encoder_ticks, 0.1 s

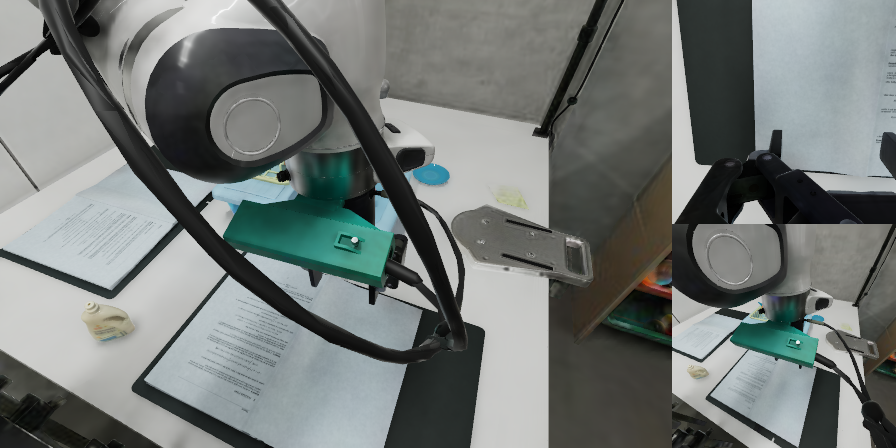R joints -13 19 -17 -130 2 151 -29, 468 -276 202, 0 -7 -100, -1 100 -7, 73. Camera 223 -369 559, 67 29 -69, 39 -92 0
1904,2270,1857,563,2065,3763,1722,73

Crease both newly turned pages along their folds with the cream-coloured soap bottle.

1904,2266,1857,561,2064,3763,1723,74
